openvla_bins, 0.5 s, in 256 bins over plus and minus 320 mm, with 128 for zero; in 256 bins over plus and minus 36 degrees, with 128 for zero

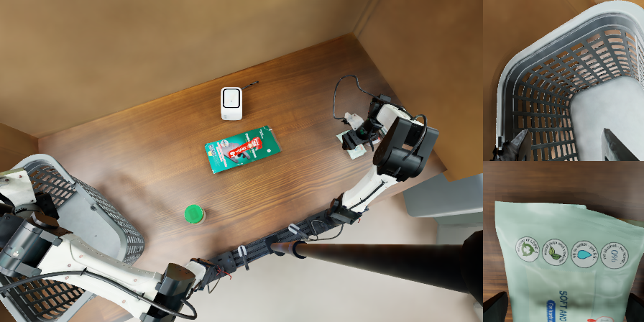R 468 -72 988, 0 35 94, 92 -37 14, 83. L -513 107 550, -72 -12 68, 68 -30 67, 45. Camera 936, 0 -32 -95

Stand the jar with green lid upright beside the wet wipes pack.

110 125 92 132 122 120 214 128 128 128 128 128 128 114
